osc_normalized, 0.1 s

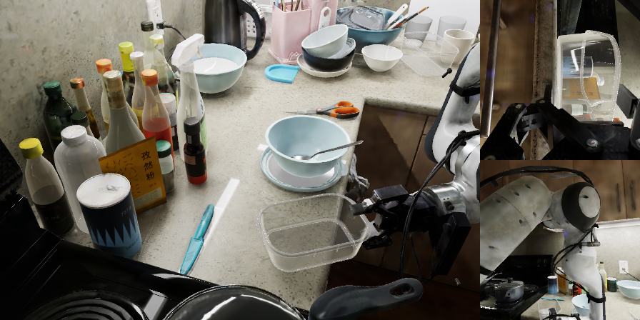R 469 101 31, 69 72 0, -1 1 100, 74. Camera 364 658 593, 41 -68 -61, -85 -52 0

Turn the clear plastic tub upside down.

[0.000, 0.000, 0.000, 0.000, 0.000, 0.000, 0.25]
